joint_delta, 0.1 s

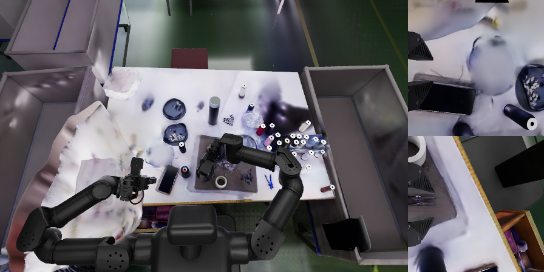R joints -87 -43 104 -104 -18 -4 76, 323 -53 296, -37 20 -91, 48 88 0, 37. L joints -110 90 -108 -145 151 40 71, 307 229 380, 30 -5 -95, -18 -98 0, 31. Camera 64 -36 1487, 39 -2 -92, -4 -100 1

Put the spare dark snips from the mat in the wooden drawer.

R507499503516506484498501
